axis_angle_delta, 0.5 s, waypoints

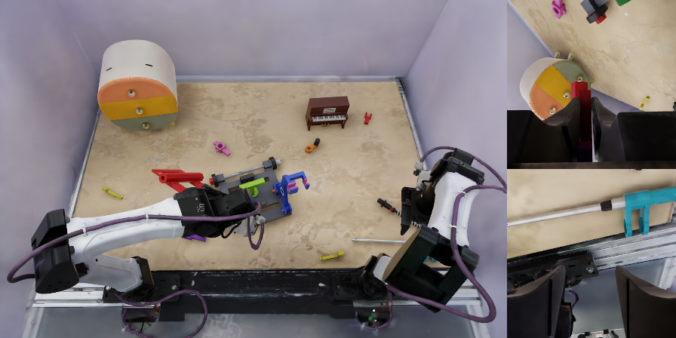R 123 -418 118, 0 -7 -100, -22 -97 7, 55. L 211 126 181, 67 1 -75, -68 40 -61, 12. Camera -162 13 966, 49 -1 -87, -1 -100 0

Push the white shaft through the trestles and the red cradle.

right position: -3.0 -7.3 -4.7; rotation: 0.28 0.68 0.68 12.8; gripper: 5.5
left gripper: 0.0
